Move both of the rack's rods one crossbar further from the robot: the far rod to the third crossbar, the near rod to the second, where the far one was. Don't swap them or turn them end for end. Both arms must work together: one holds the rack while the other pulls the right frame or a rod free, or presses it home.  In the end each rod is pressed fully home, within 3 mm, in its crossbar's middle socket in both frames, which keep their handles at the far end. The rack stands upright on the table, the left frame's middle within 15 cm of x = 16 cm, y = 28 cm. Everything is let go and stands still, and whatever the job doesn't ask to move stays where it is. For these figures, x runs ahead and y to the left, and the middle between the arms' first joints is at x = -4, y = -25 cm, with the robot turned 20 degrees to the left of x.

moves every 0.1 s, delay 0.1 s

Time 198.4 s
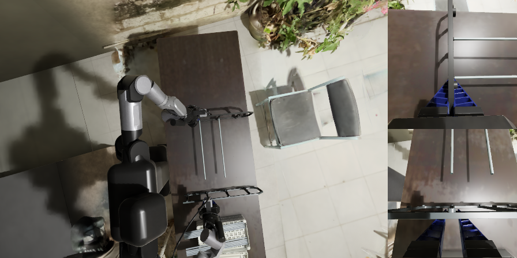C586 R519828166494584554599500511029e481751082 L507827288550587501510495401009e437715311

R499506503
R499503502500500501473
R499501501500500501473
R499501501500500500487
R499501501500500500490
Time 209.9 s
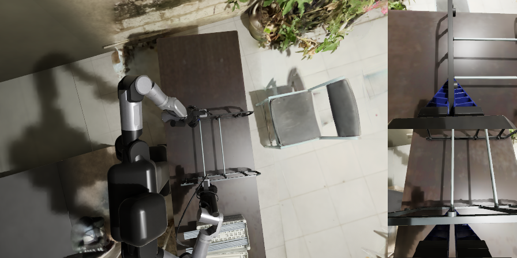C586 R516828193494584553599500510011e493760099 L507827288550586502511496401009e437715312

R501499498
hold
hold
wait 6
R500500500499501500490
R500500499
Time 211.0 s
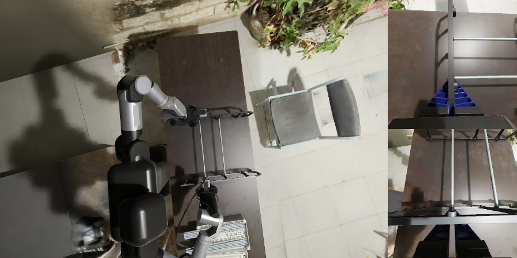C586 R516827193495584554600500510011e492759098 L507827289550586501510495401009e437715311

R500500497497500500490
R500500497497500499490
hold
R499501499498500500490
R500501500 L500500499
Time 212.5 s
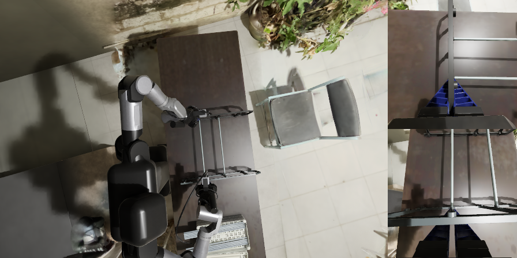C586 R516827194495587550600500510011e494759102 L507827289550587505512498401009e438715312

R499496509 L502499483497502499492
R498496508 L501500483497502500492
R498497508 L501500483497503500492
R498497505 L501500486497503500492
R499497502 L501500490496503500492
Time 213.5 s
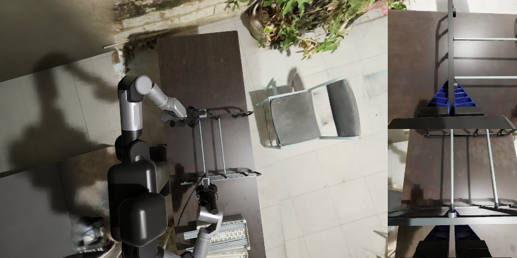C586 R516827194496586550600500510011e494759101 L507827288551586502511496401009e437715312

R500500497 L500500502
R500500497 L500500503
R500500498 L500500503
L500500502
hold
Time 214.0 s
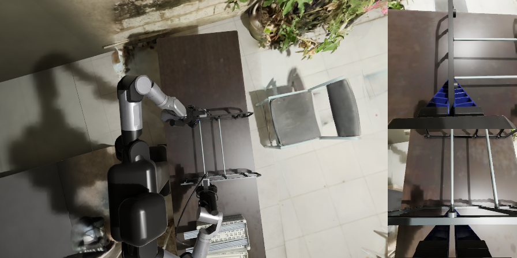C586 R516827193496586551600499510011e494759100 L507827288551586500510494401009e437715312

L500500502
L500500502
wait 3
R500500501 L500500500502500501492
R500500503 L500500498503500501492
R499500505 L501500495503500500492
R499500506 L501500494503500500492
R499506504 L501499494
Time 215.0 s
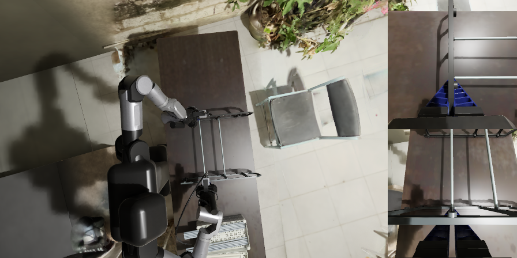C586 R516827194496586551600500509011e494759101 L507827289550587506511500401009e438716312

R500511503 L501499494
R500508502501499501524 L502500494498501500536
R499503502501499501524 L502500494498501500537
R500500502501500500518 L502499495499501499527
R499500502 L501499496499501499508
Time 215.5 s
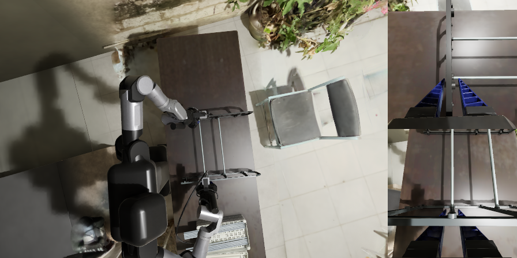C586 R516830194495586551599500510032e494760102 L507827288550587506511501401039e439716312

R499500502 L499500497
hold
hold
R500496498 L500494500
R500492496 L500488500
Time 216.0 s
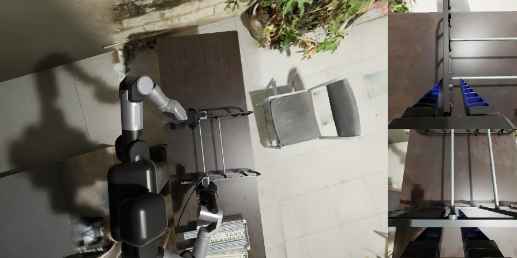C586 R516830194495586551599500511034e494760101 L507827287550587505510500401043e438715311

R502481490 L502472500
R502474485 L502461499
R504466483 L504456500501500499506
R503462484 L503456500501500499506
R503468490500500499509 L503470500
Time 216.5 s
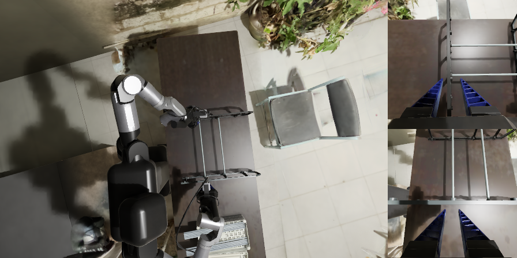C586 R516818188494586551599501510034e493754096 L506811287549587505511500401047e430707310

R502478495500500499509 L503485501
R500485498500500500505 L501493500
R501488498 L502493501
R501490498 L501495501
R501492498 L501496501
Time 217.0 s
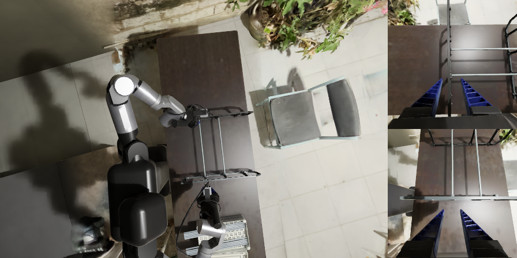C586 R517808185495586551600500510042e493748093 L507804287550587505511500401049e426704308

R500493499 L501497500
R500494500e500502501 L501498501
R500494500e501502502
R500494501
R500494500
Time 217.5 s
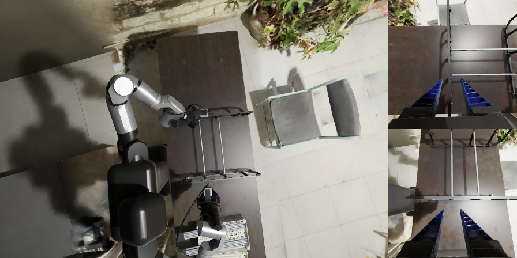C586 R517805185495586551600500510042e494748093 L507804287550587505510500401049e426704308

R500496500
hold
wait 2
R506504501 L500505500
R512508501 L500511501
R520515502500500500494 L498521501
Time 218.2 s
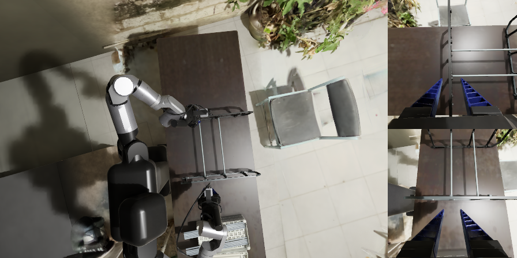C586 R518805185495586551600500510042e494748094 L507804287550586506510501401049e426704308

R526519503501500500494 L498527502
R521516503 L497522501
R522516503500501500491 L497521501
R526519504501500500492 L499524501
R524518503501501501495 L497524501
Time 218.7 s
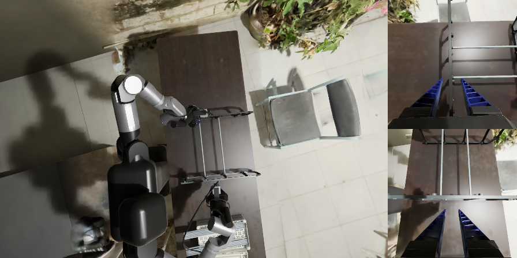C586 R531813187495585552599499510032e496752099 L508815288551586506510501401049e432709310

R524518502500501501491 L497521501499500501493
R527520504501500500492 L498521501499500501493
R524518503 L498519501
R519518502500501501491 L497514501
R517518504500501500491 L497510501
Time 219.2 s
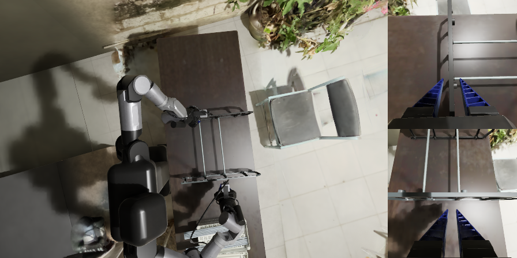C586 R543822188495584553600499510020e499756107 L508824289550586505510500400043e437714311

R514517504500501500495 L498508500
R507510502 L499505499
R502510503500500500493 L498503499
R501512504500499500493 L498502499
R500512504 L498502499
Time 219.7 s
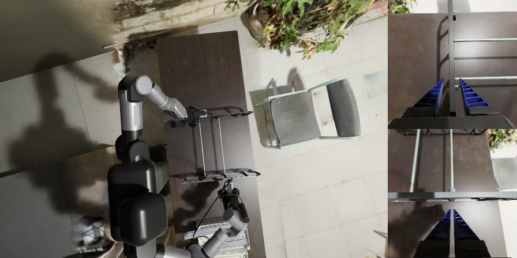C586 R548828190496584554600499509007e501758113 L507826289550586505510500400043e438715312

R500510502
R499508502
R499507502
R499506502500500500496
R499507502
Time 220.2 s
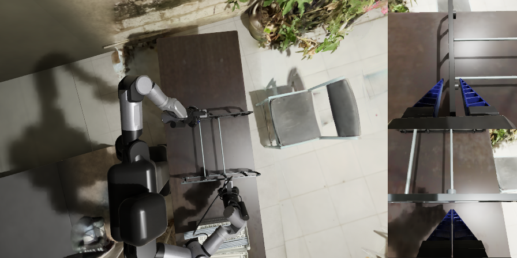C586 R548832191496584554600499509002e501759115 L507827289550587505510500401043e438715312

R499508502
R498507502
R499504501 L500500500500500500460
R499502500 L500500500500500500460
R499502500 L500500500500500500473
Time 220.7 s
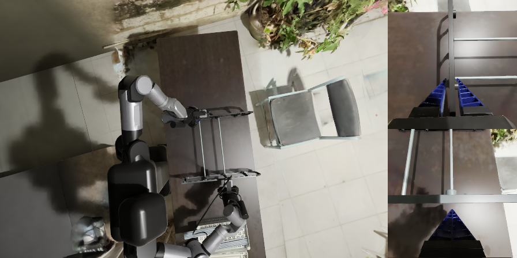C586 R548834191496584554600499509000e500760116 L507827289550587505510500401018e438715312

L500500500500500500492
L500500500500500500492
L500500500500500500492
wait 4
R500500502
R499500505
R499499506
R500498506
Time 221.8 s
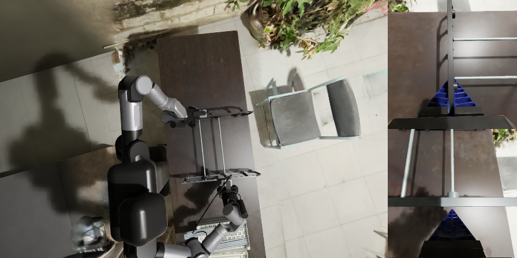C586 R548834192495584554600500509000e500761117 L507827289550587505510500401009e438715312

R501498506
R500499506
R500499505
R500498506
R500498506
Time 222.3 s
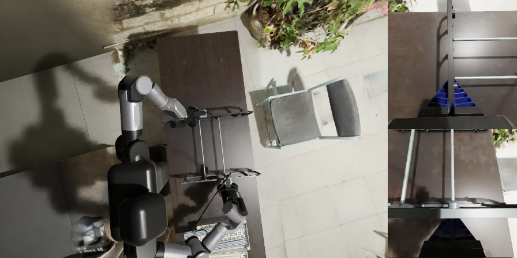C586 R547834195495584554600500510000e501761118 L507827289550587505510500401009e438715312

R500499506
R500498507
R500500500
R500500500
hold
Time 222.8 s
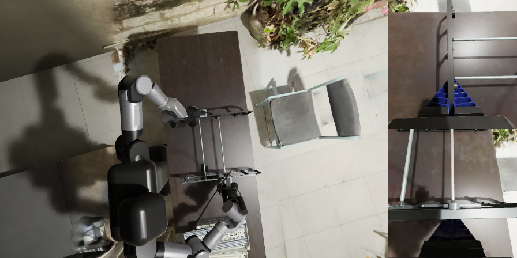C586 R548835196495585553600499510000e501761119 L507827290550587505510500401009e438715312

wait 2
R501498499
R501498496
R501494491499500500514
R502492486499500500506
R502481485500501500509 L500500500500500500537
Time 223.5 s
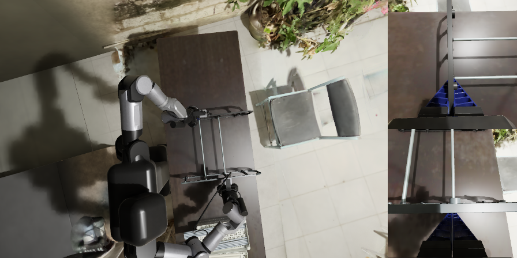C586 R548833194495585553600500510006e501760117 L507827289550587505510500401009e438715312

R502470485500501500506 L500500500500500500537
R502480491500500500505 L501500501500500500527
R502478495500500499516 L501499501500500500508
R500470494500500500515 L500499502
R503469495500500499508
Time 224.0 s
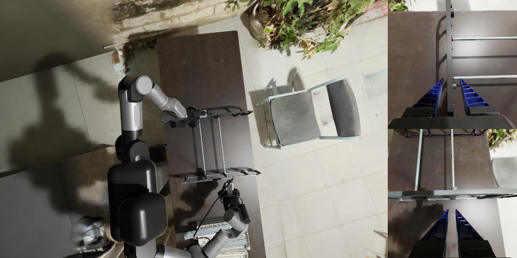C586 R548822188495585553600500509022e501755112 L507827289550587504510499401044e438715312

R502469497500500499514
R500465499500500500514
R502471500500500499508
R502479499500500499507 L501494500
R500483498500500500506 L501487500
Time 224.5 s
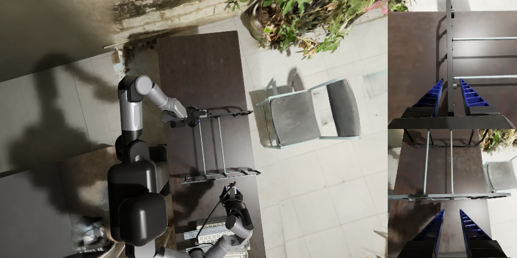C586 R548807188496585553600499509041e503748109 L507827289549587505510499401044e437714311

R501488499 L502475499
R501496500 L501468500
L502473500
L502478499501500499506
L501480499501500500506
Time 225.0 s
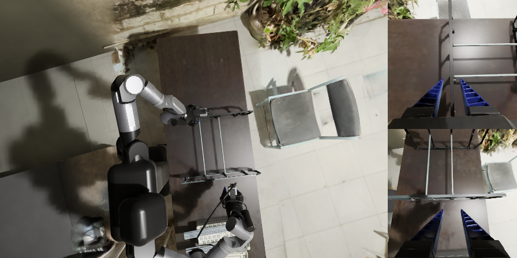C586 R548804187496584553600499509045e503747109 L507815289549587505510499401045e431708310

L502481499
L502485500
L501488500
L500490500
L500492499
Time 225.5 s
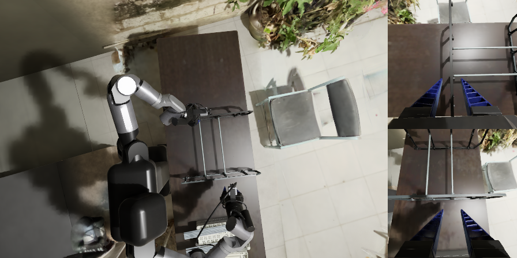C586 R548804187496585553600499509045e503747109 L507807289549587505510500401049e427705309

L501494499
L501494500
L500494500
L500494500
L500495500
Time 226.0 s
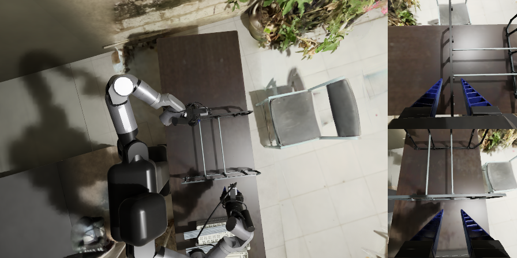C586 R548804187496585553600499509045e503747109 L507804289549587505510500401049e425703308

L500497500
hold
hold
hold
hold
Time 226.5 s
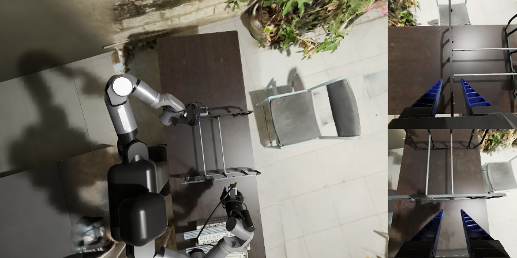C586 R548804187496585553600499509045e503747109 L507803289550587505510500401049e425703308

hold
hold
hold
hold
hold
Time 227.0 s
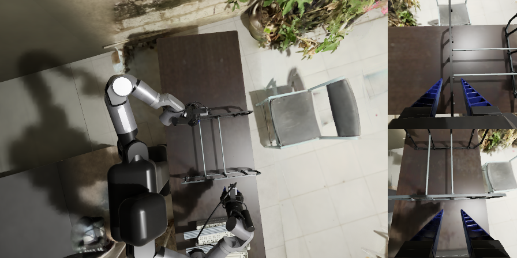C586 R548804187496585553600499509045e503747109 L507803289550587505510500401049e425703308

hold
hold
hold
hold
hold
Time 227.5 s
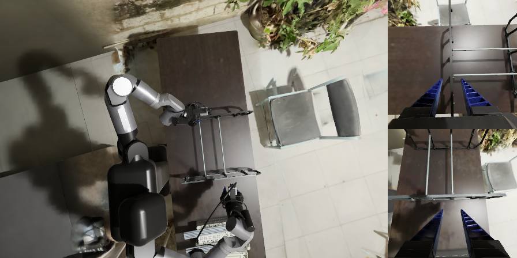C586 R548804187496585553600499509045e503747109 L507803289550587505510500401049e425703308

done
